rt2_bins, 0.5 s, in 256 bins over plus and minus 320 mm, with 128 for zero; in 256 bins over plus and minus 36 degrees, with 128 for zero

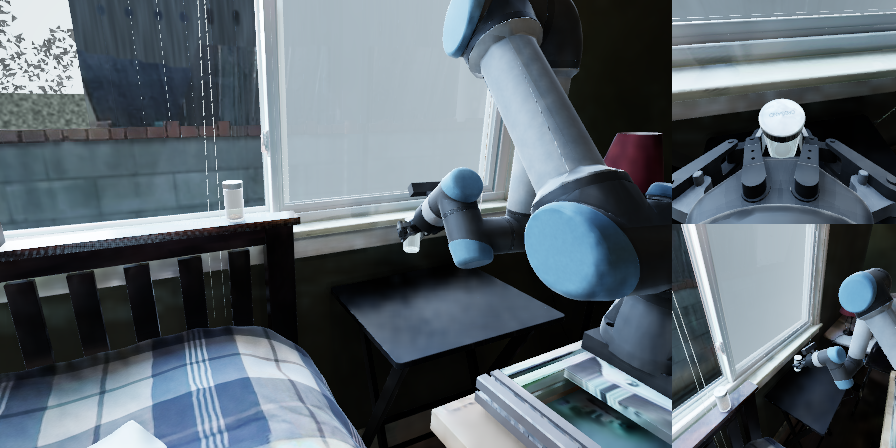R 576 27 26, 76 -13 -64, -17 -99 0, 40. Camera -247 606 365, 88 -38 -30, -40 -92 0

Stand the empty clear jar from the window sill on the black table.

0 102 117 97 128 128 106 255
